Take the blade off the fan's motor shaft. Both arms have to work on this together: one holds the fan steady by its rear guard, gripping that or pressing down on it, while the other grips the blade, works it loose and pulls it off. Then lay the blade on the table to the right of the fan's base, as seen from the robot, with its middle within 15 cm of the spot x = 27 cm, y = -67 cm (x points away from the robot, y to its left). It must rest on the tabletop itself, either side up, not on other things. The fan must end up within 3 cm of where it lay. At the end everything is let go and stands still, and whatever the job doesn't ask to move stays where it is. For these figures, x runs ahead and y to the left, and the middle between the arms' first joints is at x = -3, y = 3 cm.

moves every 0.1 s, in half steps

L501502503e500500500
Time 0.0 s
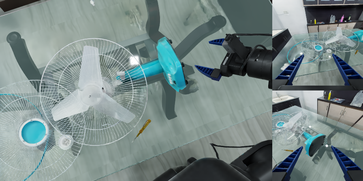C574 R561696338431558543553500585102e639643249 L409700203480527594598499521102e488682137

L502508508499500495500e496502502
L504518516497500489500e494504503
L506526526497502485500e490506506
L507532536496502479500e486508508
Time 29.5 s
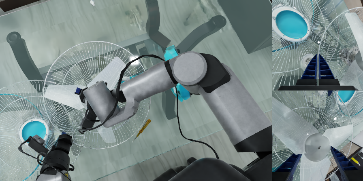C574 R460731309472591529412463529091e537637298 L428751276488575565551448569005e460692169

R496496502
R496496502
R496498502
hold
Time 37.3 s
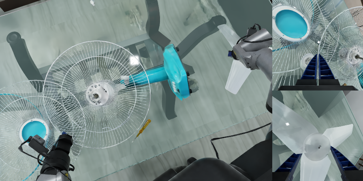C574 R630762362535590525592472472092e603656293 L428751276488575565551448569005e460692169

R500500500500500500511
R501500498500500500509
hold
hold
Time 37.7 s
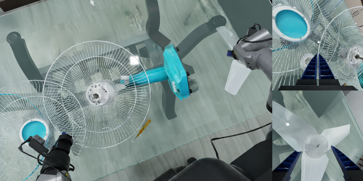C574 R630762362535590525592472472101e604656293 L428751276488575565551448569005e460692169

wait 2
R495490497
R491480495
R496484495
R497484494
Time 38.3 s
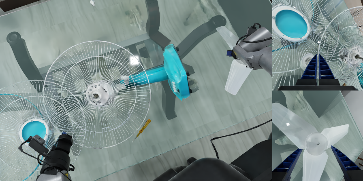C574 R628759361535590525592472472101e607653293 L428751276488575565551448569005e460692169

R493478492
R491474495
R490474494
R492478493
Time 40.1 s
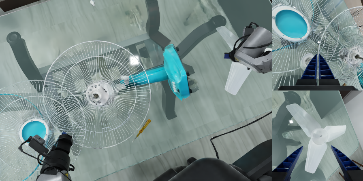C574 R619749356530591530595473488101e620643288 L428751276488575565551448569005e460692169

R443530455499448506500e534502464
R423528442498440511500e538498458
R409520429500434512500e541494452
R396508417501430514500e542490448
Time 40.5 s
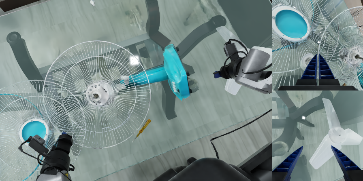C574 R602754344507592540592479532101e627643279 L428751276488575565551448569005e460692169

R385492403503430518500e540484447
R379474398507432520500e537478448
R377460392507436520500e533474450
R385448395509442521500e528472456
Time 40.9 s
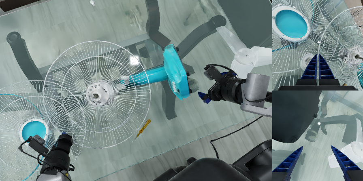C574 R576747324473588540568488572101e634639269 L428751276488575565551448569005e460692169

R398442402509448521500e522470462
R416446414506458517500e518474469
R438456436506470513500e513480477
R464472463505484507500e507488488
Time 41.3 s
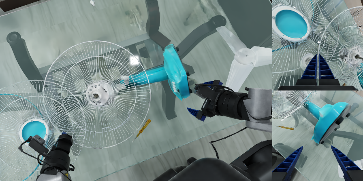C574 R560737309453581535547490588101e638634263 L428751276488575565551448569005e460692169

R488490484501494503500e503494495
R498496496
hold
hold
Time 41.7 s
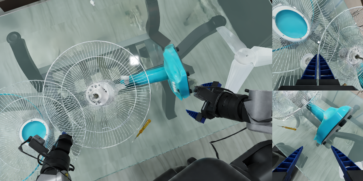C574 R559736307452581534546490588101e638634263 L428751276488575565551448569005e460692169

hold
R495506504500500500460
R490512506500500500460
R489514507500500500460
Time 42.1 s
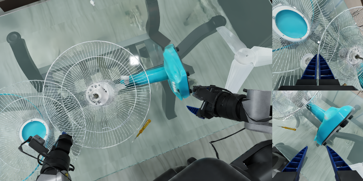C574 R558738308452581534546490588062e637636263 L428751276488575565551448569005e460692169

R487514506500500500460
R488514509500500500460
R488514509500500500461
R489512512502500501476e493524500
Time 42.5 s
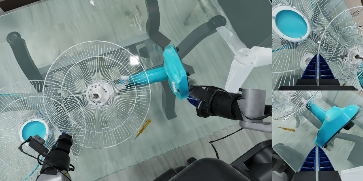C574 R555740309452581534545490589003e636639265 L428751276488575565551448569005e460692169

R488510514500502500494e494522503
R491506516
R491502520
R494502522
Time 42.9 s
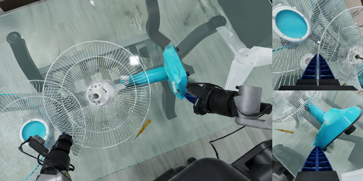C574 R553741313452581534546490588000e635642266 L428751276488575565551448569005e460692169

R494502522
R495500516
R497500517
R496500519
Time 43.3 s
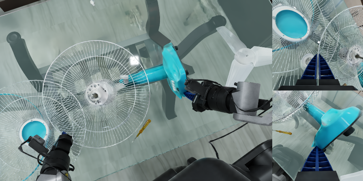C574 R552741315452581534546491588000e633642269 L428751276488575565551448569005e460692169

R495500520
R496500514
R497500512
R497500512
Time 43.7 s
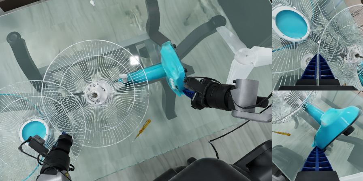C574 R552742317452581534546490588000e633642271 L428751275488575565551448569005e460692169

R498498515
R498498515
R497500512
R497500512
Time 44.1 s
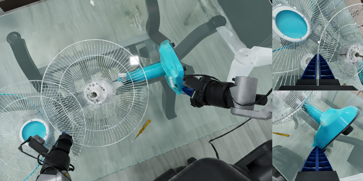C574 R551741319452581534546490588000e632642272 L428751275488575565551448569006e460692169

R497500512
R498500515
R498500515
R499500513
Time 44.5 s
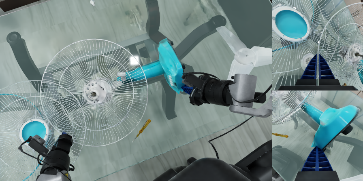C574 R550741321452581534546490588000e631642274 L428751276488575565551448569006e460692169

R497500512
R497500512
R497500512
R499500509
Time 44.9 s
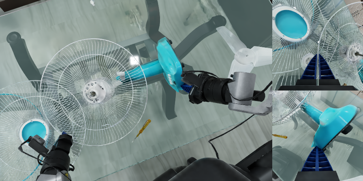C574 R550741323452581534546490588000e630642275 L428751276488575565551448569006e460692169

R500500507
R501500505
R501500505
R502500504
R502500504
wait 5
R504494493 L500500500500500500525
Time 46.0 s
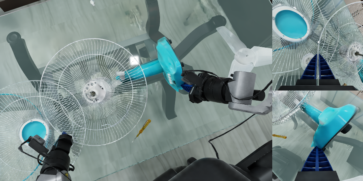C574 R550741323453581534546490588000e631642275 L428751276488575565551448569009e460692169

R508490486 L500500500500500500525
R510488475499500502530 L500496493500500500517
R512488472499500502530 L500492488
R510490475499500502520 L500494484
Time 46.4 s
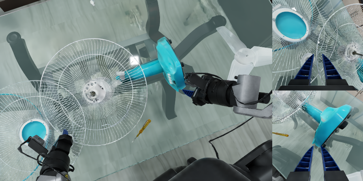C574 R553739320452581535546489588027e633639272 L428749275488574566551448568029e460692168

R508492479 L501492482
R506492482 L499488481
R506492482 L499488481
R505492484 L501490482
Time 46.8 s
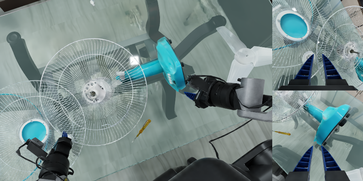C574 R554737318452581535546489588029e634637270 L429746273488574566551448568029e460691165

R502494485 L501492482
R501494487 L500494484
R503496488 L499496486
R503496488 L498496487
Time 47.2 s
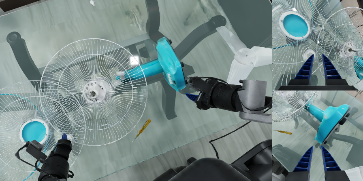C574 R555736316452581535546489588029e635636269 L429744271488574566551448568029e460691163

R502496489 L498496487
R501496491 L500496488
R501496491 L500498488
R499496490 L500498488
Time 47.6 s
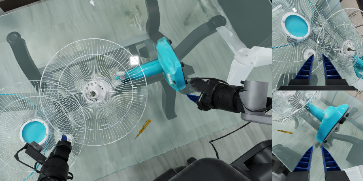C574 R556736315452581535546489588029e636635268 L430743269488574566551448568029e460691162

R499496490 L498498487
R501496491 L499498490
R501498491 L499498490
R501498491 L499498490
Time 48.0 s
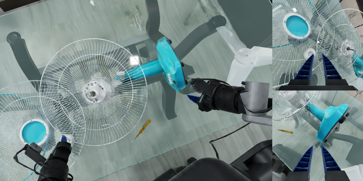C574 R557735314452581535546489588029e636634267 L430741268488574566551448568029e460690161

R499496490 L498500487
R499496490 L500498488
R501496491 L499498490
R501496491 L499498490
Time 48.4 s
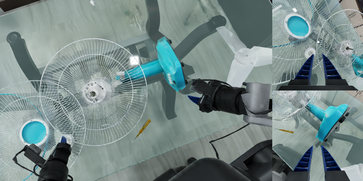C574 R557735313452581535546489588029e636633267 L430740267488574566551448568029e460690160

R499496490 L497500489
R498498492 L498502492
R499500495 L499502495
R499500495 L499504495
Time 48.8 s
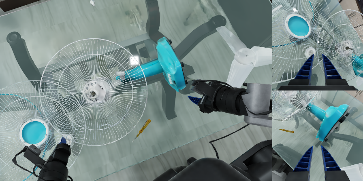C574 R557734313452581535546489588029e637633266 L430740267488574566551448568029e460690159

R499500495 L499504495
R498500496 L499504495
R497498498 L498504496
L498502496
